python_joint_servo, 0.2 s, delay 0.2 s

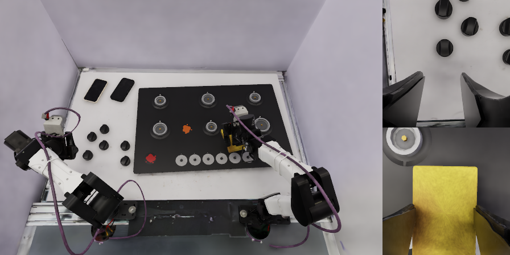R joints 21 76 40 -10 3 3, 312 -190 91, 66 20 -72, 29 -96 0, 69. L joints 59 63 52 -52 38 48, 192 462 172, 71 -1 -71, 1 -100 2, 46. Camera -166 5 992, 50 -1 -87, 3 -100 2
right.servo_j([0.360, 1.332, 0.696, -0.173, 0.046, 0.059])
right.gripper.move(0.069)
left.servo_j([1.032, 1.105, 0.916, -0.905, 0.658, 0.843])
left.gripper.move(0.046)

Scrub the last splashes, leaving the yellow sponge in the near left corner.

right.servo_j([0.499, 1.494, 0.859, -0.118, 0.133, 0.125])
right.gripper.move(0.028)
